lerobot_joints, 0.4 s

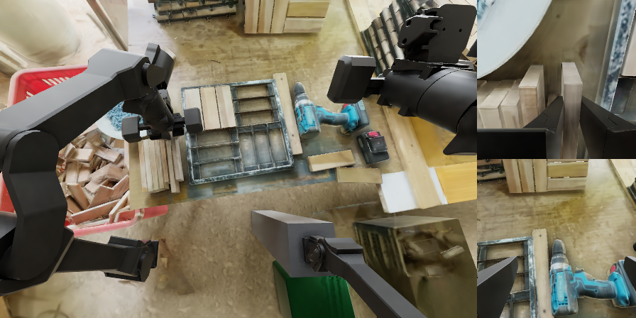R joints 0 71 74 -44 -1 -1, 357 -231 274, 76 0 -65, 1 -100 0, 86. L joints -9 108 75 -62 1 -20, 314 173 42, -8 -1 -100, 19 -98 0, 9. Camera 134 19 537, 23 -7 -97, -1 -100 7
{"right_j1.pos": -0.1, "right_j2.pos": 70.8, "right_j3.pos": 73.8, "right_j4.pos": -43.6, "right_j5.pos": -0.5, "right_j6.pos": -0.7, "right_grip.pos": 100, "left_j1.pos": -9.3, "left_j2.pos": 107.5, "left_j3.pos": 75.3, "left_j4.pos": -62.3, "left_j5.pos": 1.4, "left_j6.pos": -20.3, "left_grip.pos": 11}

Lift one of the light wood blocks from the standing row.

{"right_j1.pos": -0.1, "right_j2.pos": 70.8, "right_j3.pos": 73.8, "right_j4.pos": -43.6, "right_j5.pos": -0.5, "right_j6.pos": -0.7, "right_grip.pos": 100, "left_j1.pos": -9.2, "left_j2.pos": 105.0, "left_j3.pos": 84.6, "left_j4.pos": -73.4, "left_j5.pos": 1.8, "left_j6.pos": -20.4, "left_grip.pos": 0}
